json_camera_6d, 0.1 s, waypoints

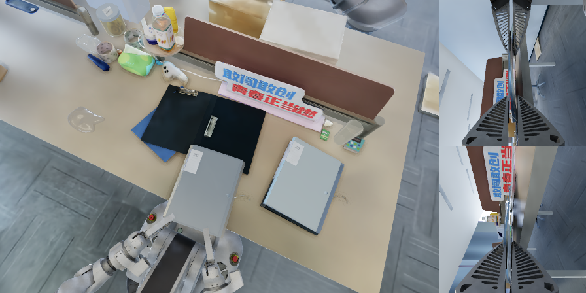R -50 311 869, -20 -92 35, 0 36 93, 9. L -180 267 884, 79 -57 23, -1 35 94, 16. Base. Camera 949, 0 -36 -93
{"right": {"position": [-0.050, 0.311, 0.869], "rotation": [0.980, -0.187, 0.074, -0.002, 0.356, 0.934], "gripper": 0.009}, "left": {"position": [-0.180, 0.267, 0.884], "rotation": [0.615, 0.741, -0.270, -0.014, 0.352, 0.936], "gripper": 0.016}, "base": [0.000, 0.000, 0.000]}

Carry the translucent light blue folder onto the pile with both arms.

{"right": {"position": [-0.042, 0.308, 0.859], "rotation": [0.980, -0.184, 0.080, -0.009, 0.359, 0.933], "gripper": 0.000}, "left": {"position": [-0.173, 0.264, 0.873], "rotation": [0.609, 0.740, -0.286, 0.002, 0.359, 0.933], "gripper": 0.000}, "base": [0.000, 0.000, 0.000]}
